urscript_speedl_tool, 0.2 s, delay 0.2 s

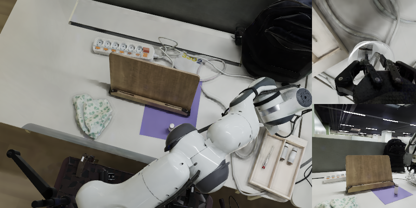R 486 1272 352, -10 99 11, -60 -15 79, 40. Camera 1322, 0 96 30, 100 0 0

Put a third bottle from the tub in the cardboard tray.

speedl(in_tool([0.010, -0.008, -0.001, 0.00, 0.00, 0.00]), a=5)
rq_move(139)
